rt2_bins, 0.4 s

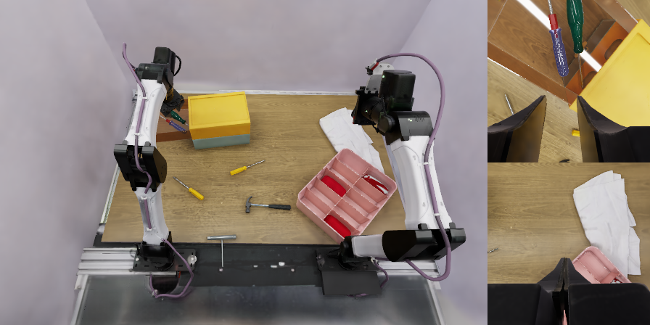R 368 -289 340, 81 3 -58, 4 -100 0, 0. L 472 296 221, 41 24 -88, 68 -72 13, 31. Camera -156 50 961, 49 -1 -87, 0 -100 1

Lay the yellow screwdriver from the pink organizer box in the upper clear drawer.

0 128 128 128 128 128 128 255 98 81 124 136 134 43 162
